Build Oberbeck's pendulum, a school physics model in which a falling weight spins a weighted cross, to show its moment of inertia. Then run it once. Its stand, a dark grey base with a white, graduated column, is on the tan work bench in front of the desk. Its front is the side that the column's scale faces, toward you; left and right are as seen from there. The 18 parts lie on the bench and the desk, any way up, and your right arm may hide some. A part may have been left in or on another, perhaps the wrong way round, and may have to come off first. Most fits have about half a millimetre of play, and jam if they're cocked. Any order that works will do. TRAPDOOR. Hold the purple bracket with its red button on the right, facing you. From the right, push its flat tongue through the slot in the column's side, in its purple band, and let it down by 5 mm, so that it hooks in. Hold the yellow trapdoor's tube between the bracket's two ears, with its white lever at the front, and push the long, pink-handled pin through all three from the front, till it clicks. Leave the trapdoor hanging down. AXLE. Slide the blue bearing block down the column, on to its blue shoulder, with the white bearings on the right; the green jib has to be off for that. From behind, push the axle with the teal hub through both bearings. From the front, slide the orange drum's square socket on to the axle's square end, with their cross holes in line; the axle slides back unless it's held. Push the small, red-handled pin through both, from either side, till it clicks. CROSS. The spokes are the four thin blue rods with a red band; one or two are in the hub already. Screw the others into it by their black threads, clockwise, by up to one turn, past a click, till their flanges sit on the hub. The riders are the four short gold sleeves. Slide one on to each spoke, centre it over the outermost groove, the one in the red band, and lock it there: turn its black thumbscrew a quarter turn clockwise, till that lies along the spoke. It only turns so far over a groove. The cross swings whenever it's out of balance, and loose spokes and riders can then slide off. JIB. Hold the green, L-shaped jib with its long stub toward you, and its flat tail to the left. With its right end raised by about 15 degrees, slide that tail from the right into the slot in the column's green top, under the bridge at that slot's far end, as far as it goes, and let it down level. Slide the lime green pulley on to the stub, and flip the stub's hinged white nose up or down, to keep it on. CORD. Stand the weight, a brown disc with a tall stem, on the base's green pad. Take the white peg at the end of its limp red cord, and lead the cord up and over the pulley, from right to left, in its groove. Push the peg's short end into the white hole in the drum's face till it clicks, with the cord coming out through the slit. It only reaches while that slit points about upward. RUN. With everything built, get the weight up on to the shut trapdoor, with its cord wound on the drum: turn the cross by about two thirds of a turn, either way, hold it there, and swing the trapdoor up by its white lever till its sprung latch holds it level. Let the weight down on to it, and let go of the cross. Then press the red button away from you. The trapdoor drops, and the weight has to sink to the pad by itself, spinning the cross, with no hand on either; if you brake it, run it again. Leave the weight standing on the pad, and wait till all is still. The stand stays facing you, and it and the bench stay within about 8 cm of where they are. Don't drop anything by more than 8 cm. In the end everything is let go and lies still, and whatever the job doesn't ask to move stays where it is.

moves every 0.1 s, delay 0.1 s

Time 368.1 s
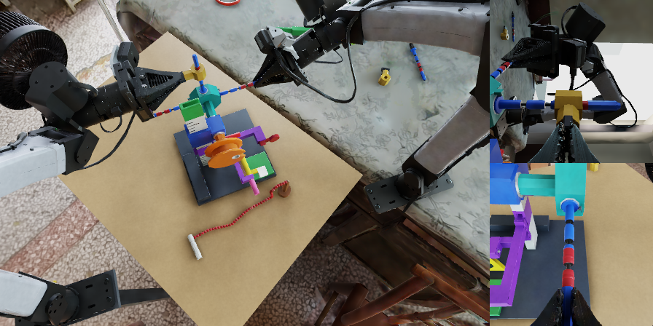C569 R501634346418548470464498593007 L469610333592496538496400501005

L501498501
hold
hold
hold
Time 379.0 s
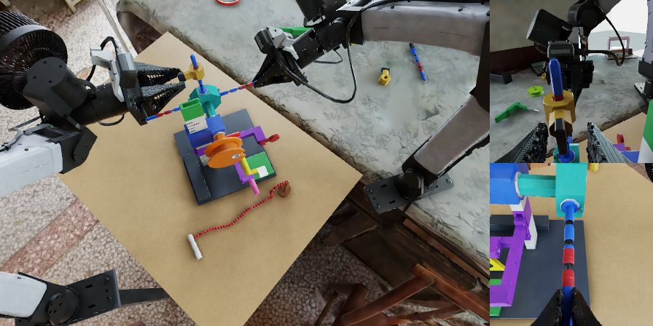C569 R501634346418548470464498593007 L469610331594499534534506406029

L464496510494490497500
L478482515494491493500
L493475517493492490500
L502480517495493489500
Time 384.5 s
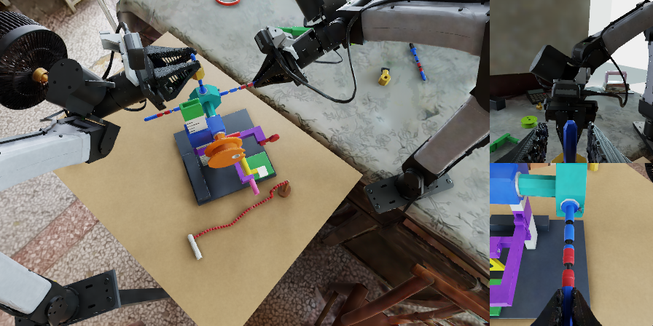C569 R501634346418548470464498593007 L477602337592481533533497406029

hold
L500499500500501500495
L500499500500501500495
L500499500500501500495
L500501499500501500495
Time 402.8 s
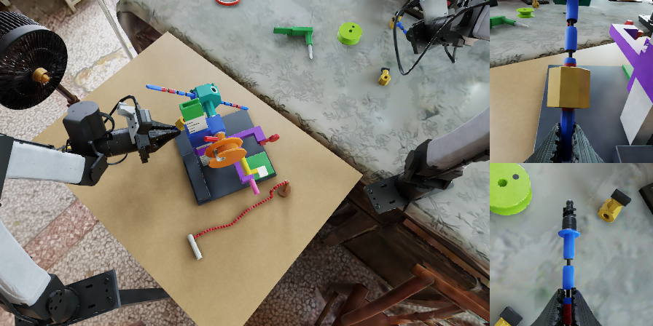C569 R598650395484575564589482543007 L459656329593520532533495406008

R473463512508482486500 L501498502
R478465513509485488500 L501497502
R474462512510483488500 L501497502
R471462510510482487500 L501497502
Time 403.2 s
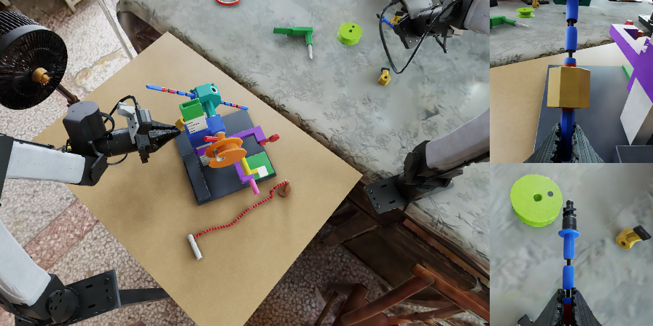C569 R590646396483577562580474554007 L459656329593520532533495406008

R476464510510485489500 L501498502
R472461509511483489500 L501497502
R471461508511482487500 L501498502
R475464508510485490500 L501498502
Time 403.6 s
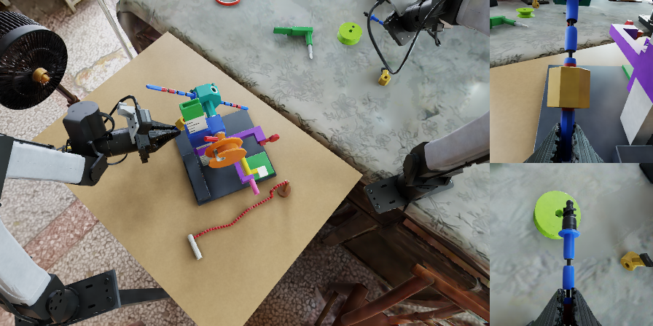C569 R581643396481578560567465566007 L459656329593520532533495406008

R471462507511483489500 L501497502
R470462505511482488500 L501497502
R475464505510485491500 L501498502
R471462504511483491500 L501497502
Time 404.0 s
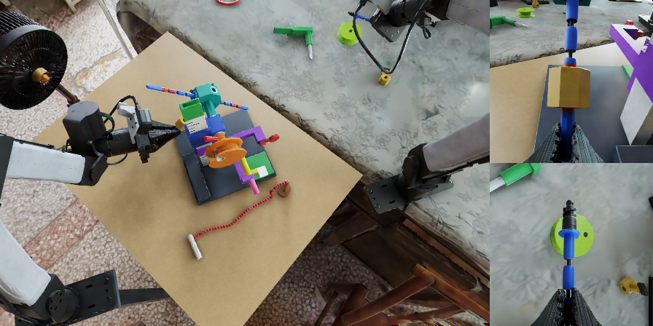C569 R572639395479578559554459574007 L459656329593520532533495406008

R470462502512482489500 L501497502
R474464502511485491500 L501498502
R471462500512483491500 L501497502
R470460499513483490500 L501497502
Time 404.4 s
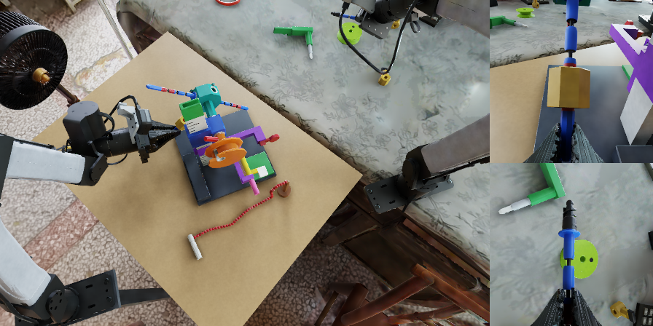C569 R563636394477578558536452580007 L459656329593520532533495406008

R474463500512485492500 L501498502
R471461498512484492500 L501498502
R471461496513483491500 L501497502
R475463497512485493500 L501498502
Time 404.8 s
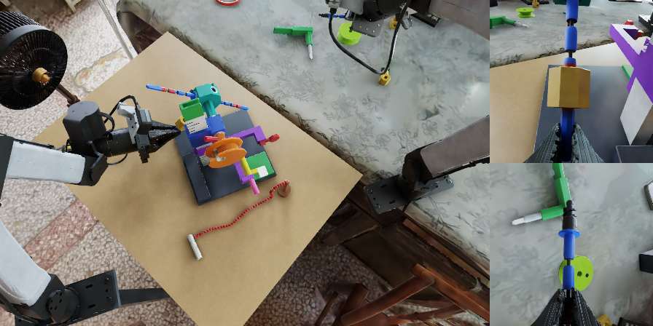C569 R554632391476578557519446582007 L459656329593520532533495406008

R472462494512484493500 L501498502
R471461493513483492500 L501497502
R475463495512485494500 L501498502
R473462492513484494500 L501498502
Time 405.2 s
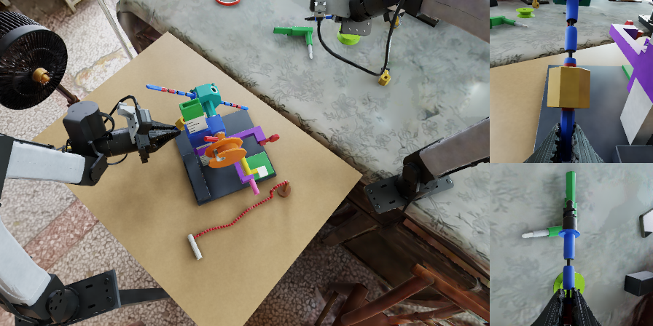C569 R544628387473578557500441581007 L459656329593520532533495406008

R473461490513483492500 L501498502
R476463492512485494500 L501497502
R473461490513484495500 L501497502
R474462487513483493500 L501497502
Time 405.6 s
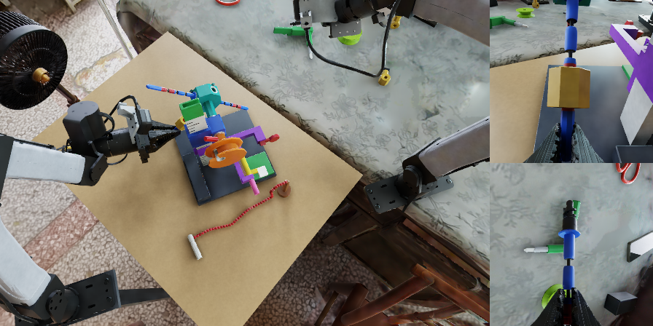C569 R537625383471577557484438576007 L459656329593520532533495406008

R477465489512486495500 L501497502
R474462487513484495500 L501498502
R474462485514484494500 L501498502
R479465488512486496500 L501498502
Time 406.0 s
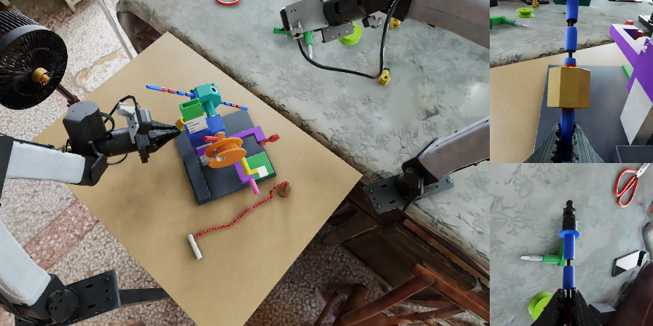C569 R530622378469577556469436570007 L459656329593520532533495406008

R476465485512484495500 L501497502
R476467483513483494500 L501497502
R478469486511486496500 L501497502
R476470483512485495500 L501498502
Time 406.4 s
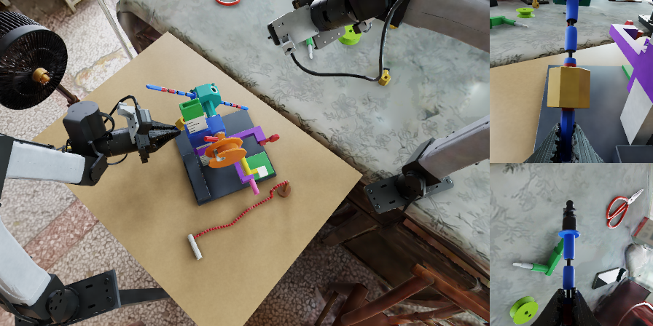C569 R521618370465575556451435558007 L459656329593520532533495406008

R476470482512484494500 L501498502
R478473485511486495500 L501497502
R477472483511485495500 L501497502
R477474481512485494500 L501498502
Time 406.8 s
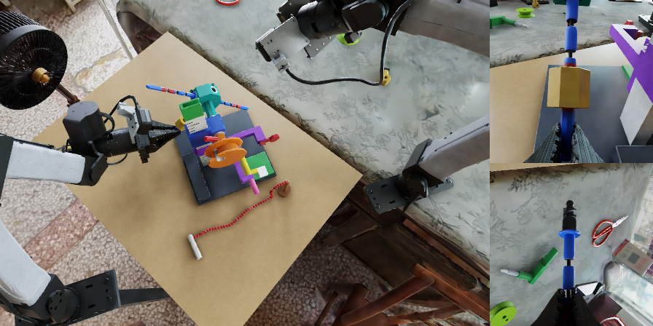C569 R515615364462574556441434547007 L459656329593520532533495406008

R479476484511487496500 L501498502
R476477482511486497500 L501498502
R474477482512486498500 L501498502
R474476483512487499500 L501498502
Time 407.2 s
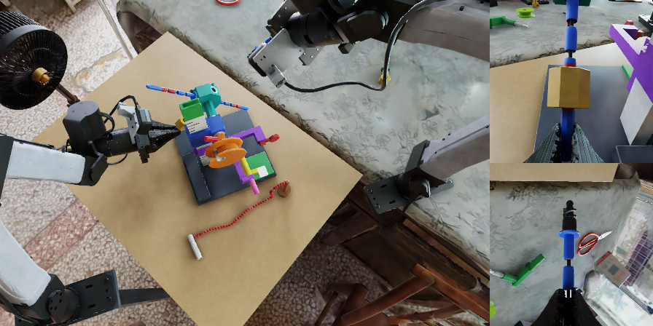C569 R509611355459572556430435531007 L459656329593520532533495406008

R472480480511487499500 L501498502
R474484482510489499500 L501498502
R474487482509489499500 L501498502
R476486485509491500500 L501498502
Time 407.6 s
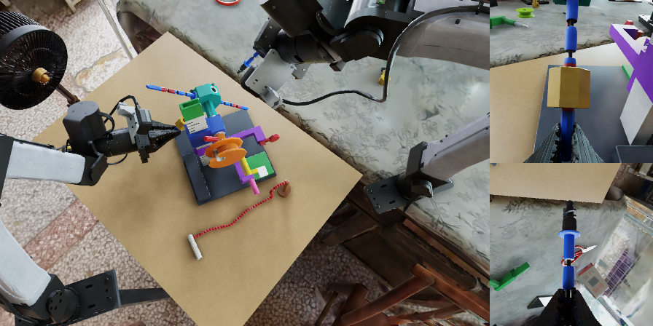C569 R502612346455571554423438518007 L459656329593520532533495406008

R478487492507494502500 L501498502
R480488497506496504500 L501498502
R481488500505497505500 L501498502
R481488500505498506500 L501498502
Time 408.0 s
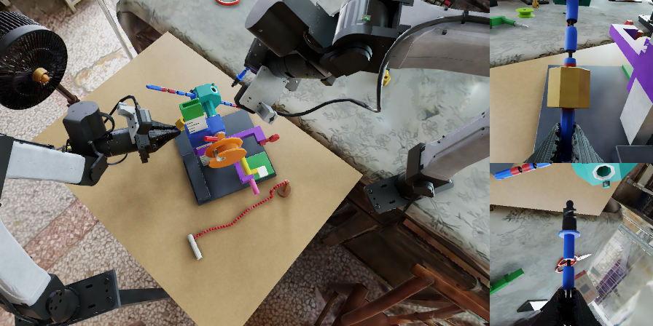C569 R500614343456571554421441513007 L459656329593520532533495406008

R481489500505498506500 L501497502
R482491500504498505500 L501498502
R483492500504498505500 L501498502
R483493500504498505500 L501498502
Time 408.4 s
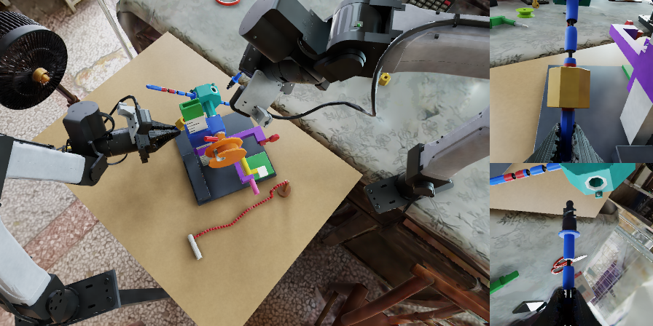C569 R497614342455571554421440511007 L459656329593520532533495406008

R485492501504498505500 L501497502
R487492502503499505500 L501498502
R489492503503499504500 L501497502
R490492503503499504500 L501497502
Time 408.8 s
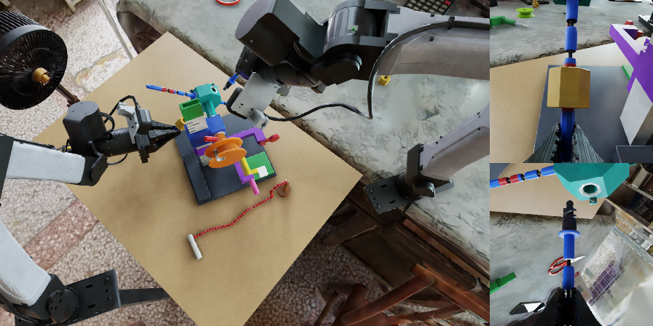C569 R496614342454570555421440511007 L459656329593520532533495406008

R490492502503499504500 L501498502
R490491502503499504500 L501497502
R491492502502499504500 L501498502
R494494501502499503500 L501498502
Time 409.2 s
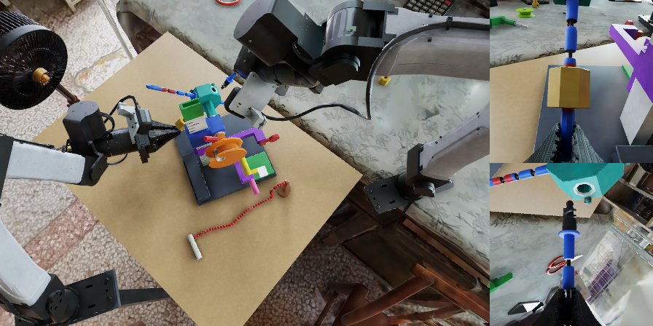C569 R494614342453568556422438510007 L459656329593520532533495406008

R496494501 L501498502
R498496501 L501498502
R500497500 L501497502
L501497502
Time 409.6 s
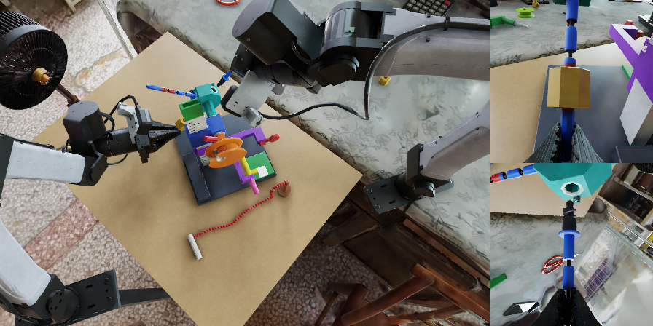C569 R493613342451567556423436508007 L459656329593520532533495406008

L501498502
L501498502
R500500500499500501500 L501498502
R500502499499500503500 L501497502
R499503499498500504500 L501497502
R499506499498500504500 L501498502
R501505498498500504500 L501498502
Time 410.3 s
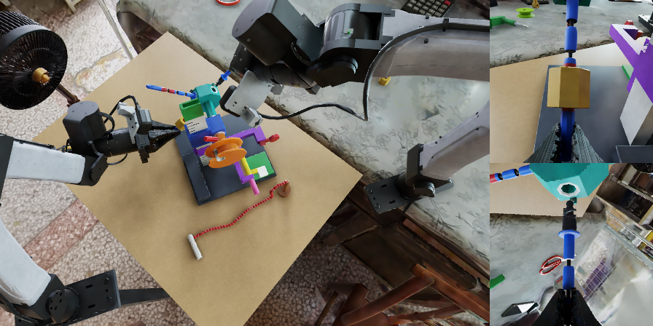C569 R493613342450566556424435508007 L459656329593520532533495406008

R502502498498500503500 L501498502
R502500498498500503500 L501498502
R502498498498500503500 L501497502
R502498498498500503500 L501497502
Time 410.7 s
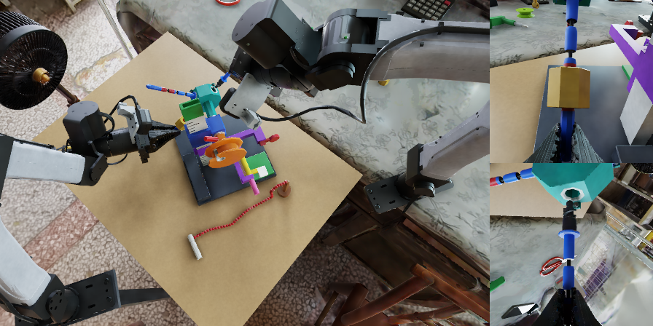C569 R492614343450565556425435508007 L459656329593520532533495406008

R503498498497500503500 L501498502
R503498498497500503500 L501498502
R502498498498500502500 L501498502
L501497502
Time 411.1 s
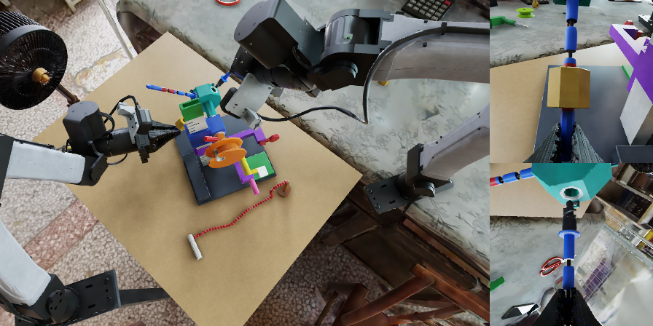C569 R493614342449565556426434508007 L459656329593520532533495406008

L501497502
R500502500 L501498502
L501498502
L501498502
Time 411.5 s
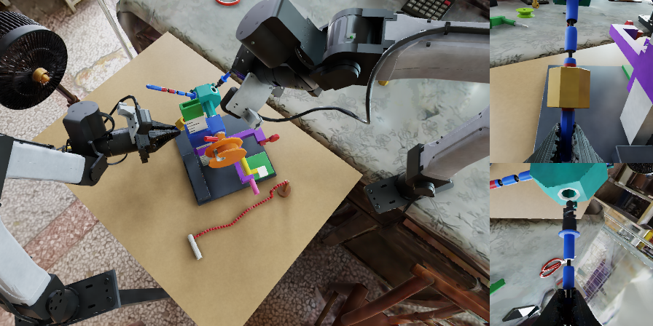C569 R493614342448565555426433509007 L459656329593520532533495406008

L501498502
R499503500 L501498502
R498505499 L501498502
R496507499 L501498502
R495508499 L501498502
R495506499 L501498502
R495506499 L501498502
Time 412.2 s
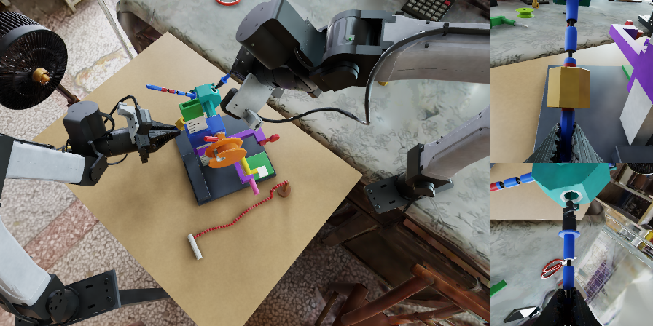C569 R493614342448565555426433510007 L459656329593520532533495406008

R495506499 L501498502
R496506499 L501497502
R496506498 L501498502
R496506498 L501498502
R496506498 L501498502
R497506499 L501498502
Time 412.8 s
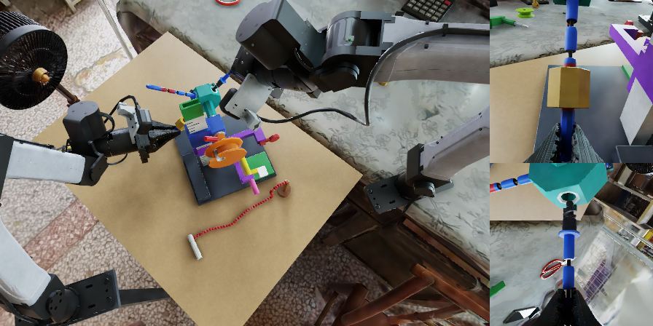C569 R492614341447565555427433509007 L459656329593520532533495406008

R498505500 L501498502
R499503501 L501498502
L501498502
L501498502
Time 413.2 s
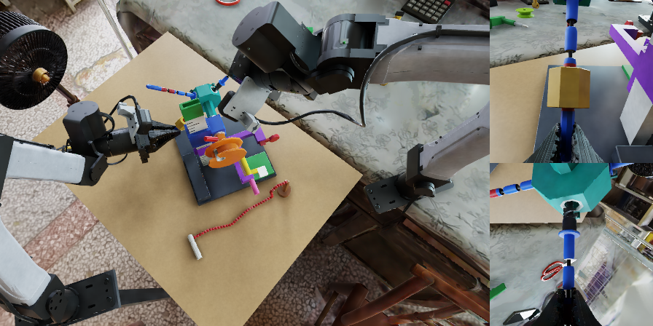C569 R492616341448566555426433509007 L459656329593520532533495406008

L501497502
L501498502
R500500500501501500500 L501498502
R499500499502502501500 L501498502
R499500500502502501500 L501498502
R500500501502502500500 L501498502
R500501503 L501498502
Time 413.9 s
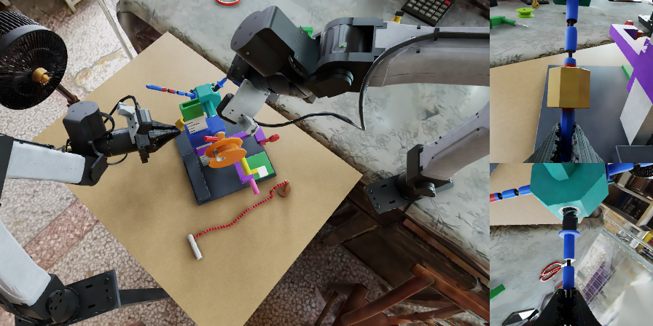C569 R491616341448565555426433509007 L459656329593520532533495406008

R500501502 L501498502
L501497502
L501497502
L501498502
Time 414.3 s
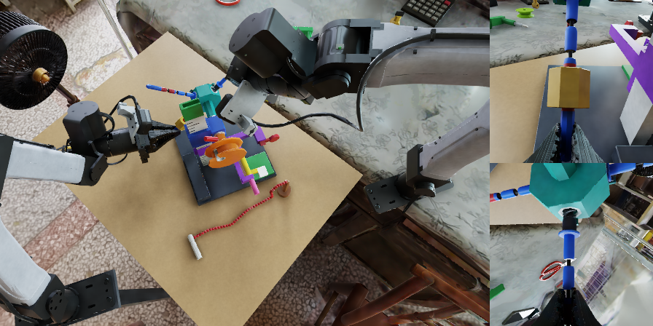C569 R490616341448565556426433509007 L459656329593520532533495406008

L501497502
L501497502
L501498502
L501498502
L501497502
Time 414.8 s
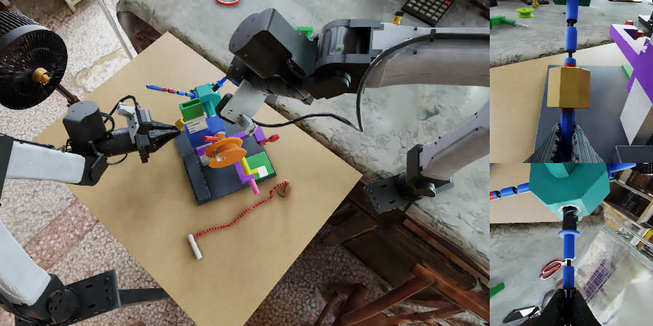C569 R491616341449564557426433509007 L459656329593520532533495406008

L501498502
L501498502
R498502498 L501498502
R496503496499499501500 L501498502
R495503496 L501498502
R495504496498499500500 L501498502
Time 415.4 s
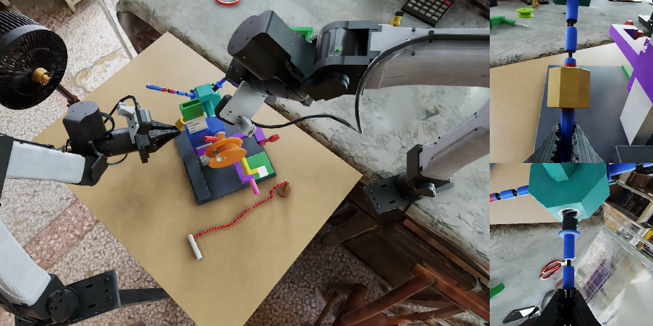C569 R490617340448564557426433509007 L459656329593520532533495406008

R494505495 L501497502
R495505495498498500500 L501498502
R495505496 L501498502
R495506496499498500500 L501498502
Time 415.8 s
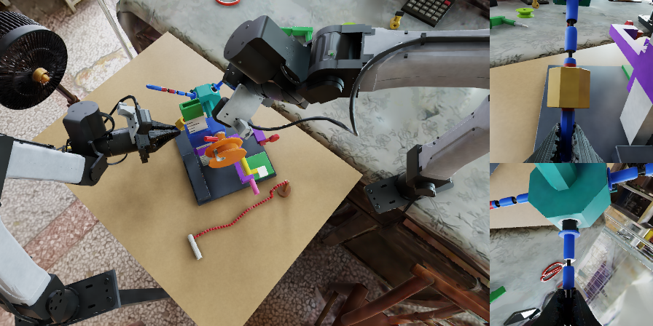C569 R489618340449564557427433510007 L459656329593520532533495406008

R494508494 L501498502
R493509493497497499500 L501498502
R492511492496497499500 L501497502
R492514490495496498500 L501498502
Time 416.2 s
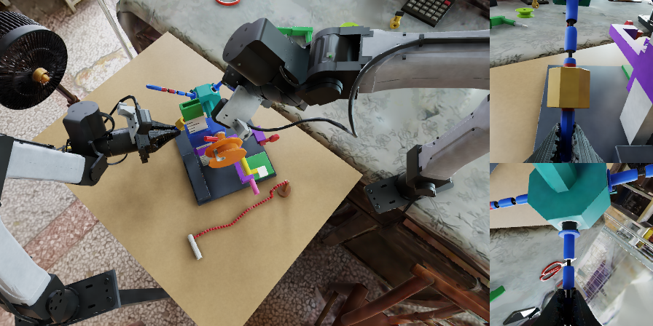C569 R489618340449564558427433509007 L459656329593520531533495406008

R500500500500500500500 L501497502
L501497502
L501497502
L501497502
R499501499500499500526 L497511497495499502500
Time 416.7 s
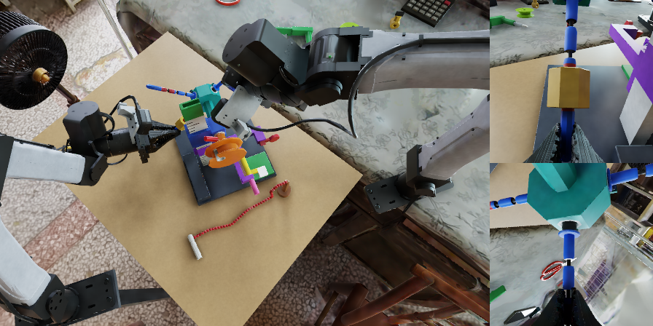C569 R489618340449564558427433510007 L459656329593520531533495406008

R499501499500499500526 L494526492489498503500
R500496496497496500516 L494525492489498503500
R502491493495494500500 L494524492489498503500
R502490491493490501500 L495523493490498504500
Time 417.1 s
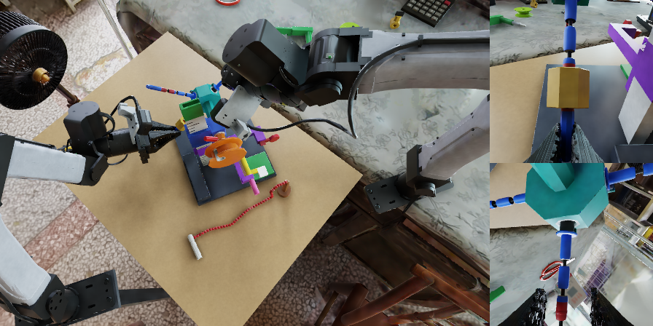C569 R488619340448564557427432509031 L459657329593520531532495406008

R503488491491488501500 L495523493490498504500
R504485491490486502500 L495523492490498504500
R506482492490486502500 L495523492489498504500
R508477492488484503500 L496523492490498504500
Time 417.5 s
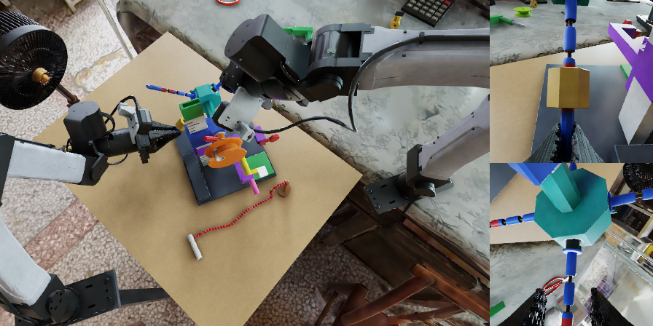C569 R488620338444569546426434509031 L459657329593520530532494405008

R509475492486482504500 L496522493490498503500
R509478493484481503500 L496521494491498503500
R508484491483480502500 L496520494491498503500
R508484488482479503500 L495519495492497503500
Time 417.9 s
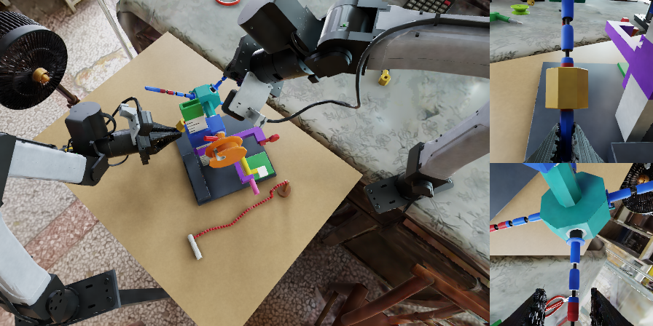C569 R490619340439573530425434510031 L459658328593520529531493405008

R509483487482479503500 L495517496493497503500
R510482487482479503500 L495516496493497503500
R509483486482478503500 L495516496493497503500
R508488488482480502500 L495516495493497503500
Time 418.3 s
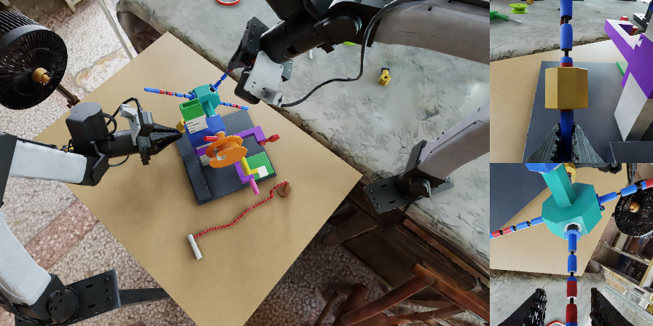C569 R492614341434574510427433510031 L459658328594521529531493405008

R508492491483481502500 L495515495493497503500
R508493491485484501500 L497509497496498502500
R507492490488487502500 L498504499498498501500
R506491489490488502500 L499499501500499501500
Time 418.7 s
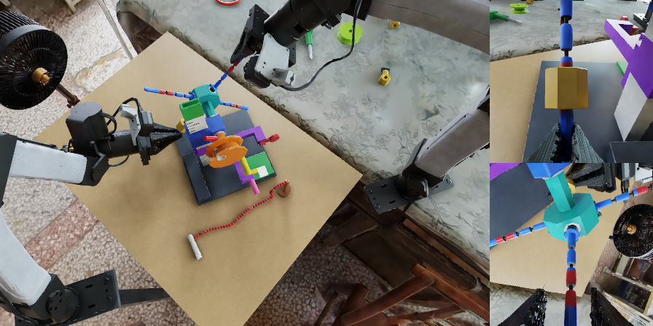C569 R493614342433574495426434510031 L459658328594521529531493405008

R506491490491490502500 L499496502501499500500
R505491492492492502500 L500494503503499500500
R505491493492493501500 L500492504504499500500
R505491492493494501500 L500492504504499500500
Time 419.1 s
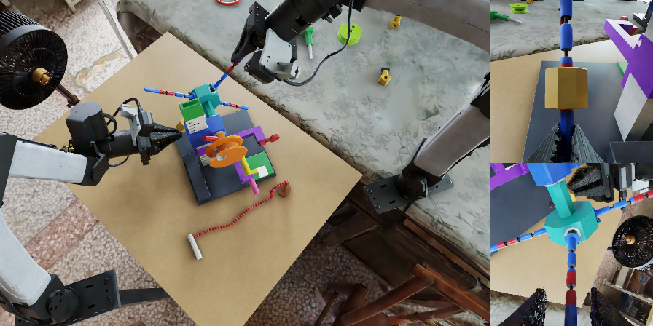C569 R493614342433573488426434509031 L459658328594521529531493405008

R506491495491493502500 L500492504504499500500
R507492497489493502500 L500492504503499500500
R506492498489493502500 L500492504503499500500
R506492494485499500500 L500492504504499500500
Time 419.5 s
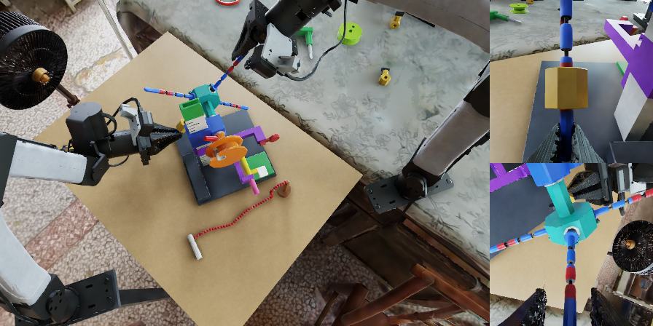C569 R493614345433572483426434511031 L459658328594521529531493405008

R506491490482505499500 L500492504503499500500
R506490489484505499500 L500492504503499500500
R505490491486504500500 L500492504503499500500
R505490491489501500500 L501492503503499500500
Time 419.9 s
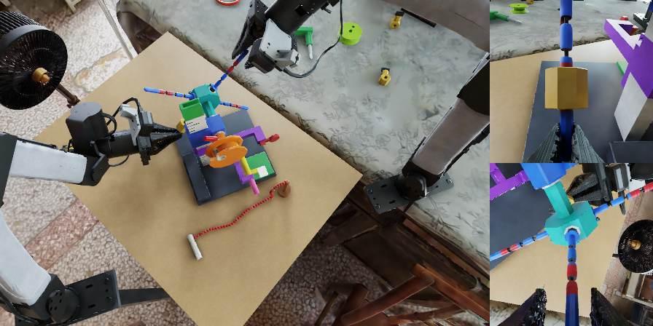C569 R493614344433572481426436519031 L459658328593521529531493405008

R505490492491500501500 L501492503503499499500
R505490492492500501500 L501492503
R505491493492500501500 L501493502
R505492493494499501500 L501493502
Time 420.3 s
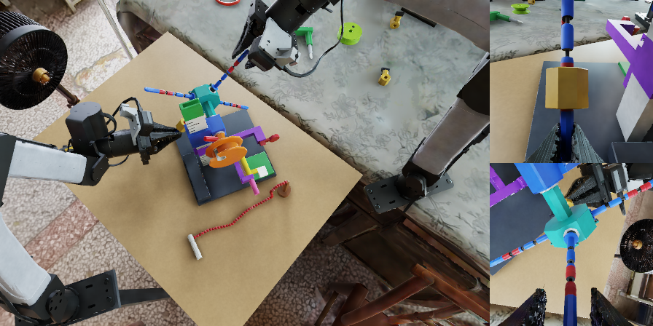C569 R494614344433571479426436522031 L459658328593521530532494405008

R503494494495499500500 L501494501
R502498495497499500500 L500494501
R501500497 L500495501
L500495501
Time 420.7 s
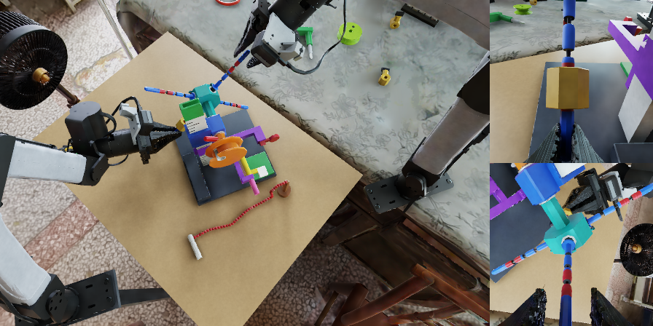C569 R495611342432569475426437524031 L459657329593521531533494406008

L501495500
R501502501 L501496500
L501496499
L500497499
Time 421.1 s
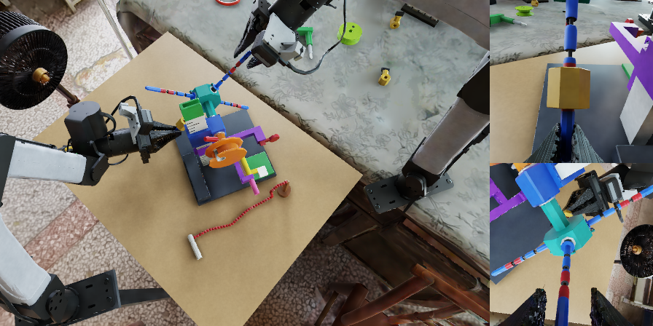C569 R495611342432569475426437525031 L459657329593520531533495406008

L500498499
L500498499
L501498499
L501498499
L501498499
L500498499
L500498499
R500501500495505498500 L501498499
R500501500490510496500 L501498499
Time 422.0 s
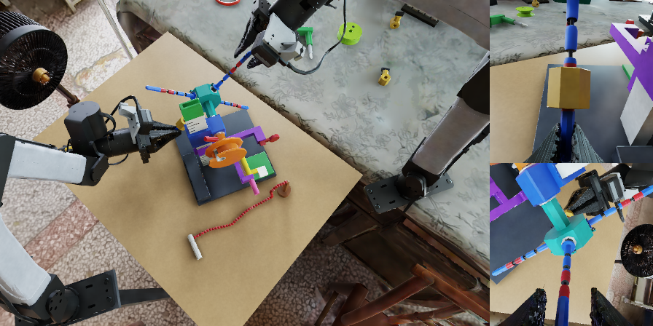C569 R495612342433569475426437525031 L459657329593520532533495406008

R500501500486515495500 L501498499
R500500500483518494500
R500500500482519493500
R500500500482520493500
